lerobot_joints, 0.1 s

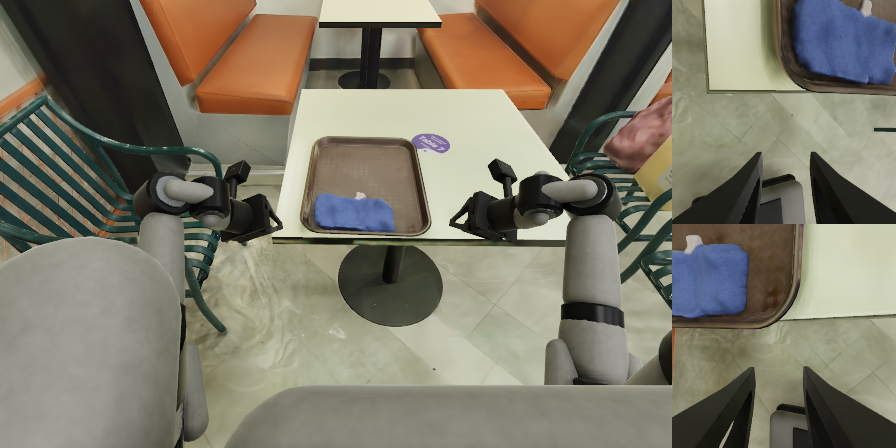R joints 2 8 17 -118 60 89 20, 529 -186 105, 50 42 -76, 2 -88 -48, 30. L joints 1 16 16 -117 64 87 15, 524 194 103, 47 -45 -76, -8 -88 47, 30. Torso joints 592. Base. Camera 63 61 589, 69 1 -72, 0 -100 0
{"right_j1.pos": 1.9, "right_j2.pos": 8.0, "right_j3.pos": 17.3, "right_j4.pos": -118.2, "right_j5.pos": 60.4, "right_j6.pos": 89.1, "right_j7.pos": 19.7, "right_grip.pos": 33, "left_j1.pos": 1.2, "left_j2.pos": 16.0, "left_j3.pos": 15.6, "left_j4.pos": -117.2, "left_j5.pos": 63.7, "left_j6.pos": 86.7, "left_j7.pos": 15.2, "left_grip.pos": 33, "t1.pos": 592.3, "forward.pos": 0.0, "left.pos": 0.0, "turn_left.pos": 0.0}

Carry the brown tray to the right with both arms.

{"right_j1.pos": 1.9, "right_j2.pos": 8.0, "right_j3.pos": 17.3, "right_j4.pos": -118.2, "right_j5.pos": 60.4, "right_j6.pos": 89.1, "right_j7.pos": 19.7, "right_grip.pos": 33, "left_j1.pos": 1.2, "left_j2.pos": 16.0, "left_j3.pos": 15.6, "left_j4.pos": -117.2, "left_j5.pos": 63.8, "left_j6.pos": 86.7, "left_j7.pos": 15.2, "left_grip.pos": 33, "t1.pos": 592.3, "forward.pos": 9.9, "left.pos": -1.5, "turn_left.pos": 0.1}
